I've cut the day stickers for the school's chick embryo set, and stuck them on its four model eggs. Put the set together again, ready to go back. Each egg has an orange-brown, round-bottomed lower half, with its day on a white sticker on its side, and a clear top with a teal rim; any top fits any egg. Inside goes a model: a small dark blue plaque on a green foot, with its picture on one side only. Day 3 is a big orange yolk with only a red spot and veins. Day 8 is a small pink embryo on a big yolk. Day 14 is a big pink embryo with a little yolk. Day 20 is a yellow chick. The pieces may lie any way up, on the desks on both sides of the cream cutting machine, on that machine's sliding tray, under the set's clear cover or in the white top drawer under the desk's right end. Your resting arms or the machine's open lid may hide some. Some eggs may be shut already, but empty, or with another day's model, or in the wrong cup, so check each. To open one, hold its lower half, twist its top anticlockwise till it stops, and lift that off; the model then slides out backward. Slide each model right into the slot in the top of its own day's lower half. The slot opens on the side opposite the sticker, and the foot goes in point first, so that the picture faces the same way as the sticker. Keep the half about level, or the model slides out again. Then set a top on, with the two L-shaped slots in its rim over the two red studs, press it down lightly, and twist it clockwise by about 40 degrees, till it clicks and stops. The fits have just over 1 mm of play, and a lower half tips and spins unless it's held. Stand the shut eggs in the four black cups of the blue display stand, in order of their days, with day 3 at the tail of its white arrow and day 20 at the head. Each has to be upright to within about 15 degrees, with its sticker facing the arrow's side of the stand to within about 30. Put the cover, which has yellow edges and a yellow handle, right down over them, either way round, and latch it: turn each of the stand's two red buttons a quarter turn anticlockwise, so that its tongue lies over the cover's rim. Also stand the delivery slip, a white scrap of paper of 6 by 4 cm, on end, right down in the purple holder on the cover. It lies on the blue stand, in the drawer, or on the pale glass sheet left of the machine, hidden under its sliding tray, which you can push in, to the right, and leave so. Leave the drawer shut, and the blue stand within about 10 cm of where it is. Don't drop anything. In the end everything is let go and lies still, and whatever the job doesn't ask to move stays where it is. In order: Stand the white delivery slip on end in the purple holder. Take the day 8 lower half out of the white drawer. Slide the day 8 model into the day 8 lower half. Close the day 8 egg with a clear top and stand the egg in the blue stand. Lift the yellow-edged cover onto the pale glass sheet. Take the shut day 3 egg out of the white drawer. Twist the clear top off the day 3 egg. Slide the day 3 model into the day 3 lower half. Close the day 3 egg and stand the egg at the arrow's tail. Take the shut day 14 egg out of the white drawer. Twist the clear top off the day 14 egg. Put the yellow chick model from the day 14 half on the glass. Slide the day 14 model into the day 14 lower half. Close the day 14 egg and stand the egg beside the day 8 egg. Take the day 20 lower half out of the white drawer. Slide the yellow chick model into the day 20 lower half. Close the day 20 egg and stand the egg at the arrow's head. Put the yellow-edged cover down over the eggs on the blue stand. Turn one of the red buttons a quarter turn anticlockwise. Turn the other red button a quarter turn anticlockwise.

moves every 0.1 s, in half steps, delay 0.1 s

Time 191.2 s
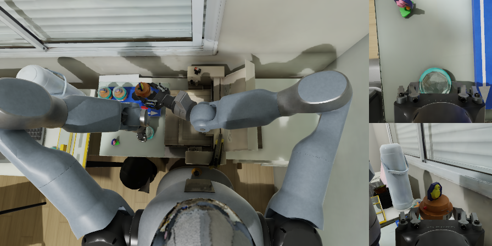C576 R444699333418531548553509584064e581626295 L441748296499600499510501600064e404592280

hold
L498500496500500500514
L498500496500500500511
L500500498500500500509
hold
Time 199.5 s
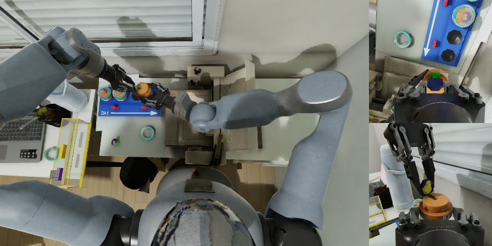C576 R444699333418531548553509585064e581626295 L440689329536593501479507598031e398572253

L490498499
L490498499
L490498499
L488498499
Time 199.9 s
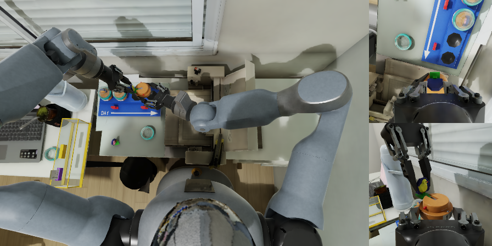C576 R444699333418531548553509585064e581626295 L437689329536593501479507598031e397572252

L488498501
L488498501
L492498502
L496500502
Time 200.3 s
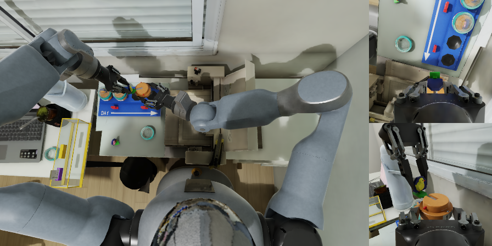C576 R444699333418531548553509585064e581626295 L435689328536593501479507598031e396572251

L500500502
hold
L480480499
L460460496
L451486483506498500490
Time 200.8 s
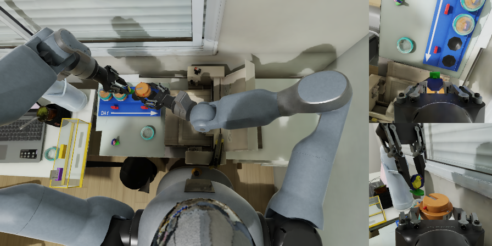C576 R444699333418531548553509585064e581626295 L433687327536593501479507598031e395572249

L456522469508498498490
L467540454
L478548461504502498490
L484556465506502498490
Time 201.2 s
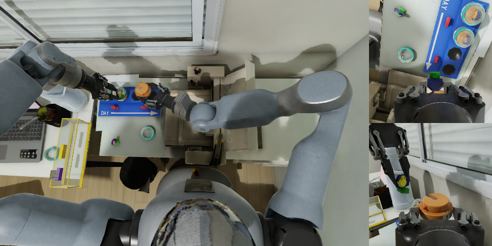C576 R444699333418531548553509585064e581626295 L424690322536593505479503598031e389573241

L489562457
L494562462502502496490
L500566468
L500566468502502498490
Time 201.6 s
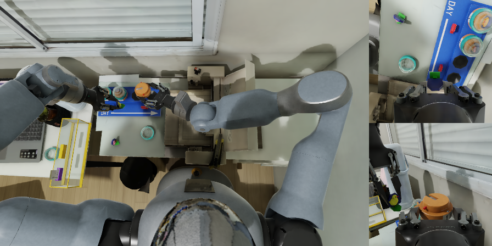C576 R444699333418531548553509585064e581626295 L421702316537592508480500598031e384577239

L500568466
L498570464500502496490
L498568464
L492566465498502498490
